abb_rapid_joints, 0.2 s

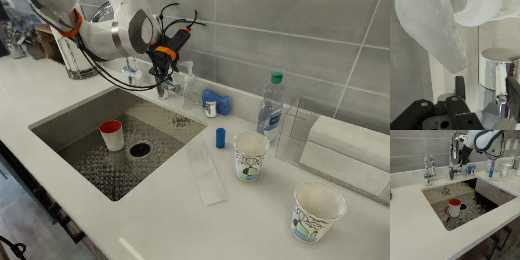R joints -6 35 18 -98 -27 161 -59, 777 145 129, 49 7 -87, -87 4 -49, 40. Camera 219 -460 498, 58 53 -62, 64 -76 -5
MoveAbsJ [-6.0,34.9,17.7,-98.2,-27.3,160.6,-59.1], vmax, fine, tool0;
g_MoveTo 39.7;

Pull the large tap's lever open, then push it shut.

MoveAbsJ [-8.2,24.0,19.7,-109.5,-25.2,161.9,-56.7], vmax, fine, tool0;
g_MoveTo 51.7;
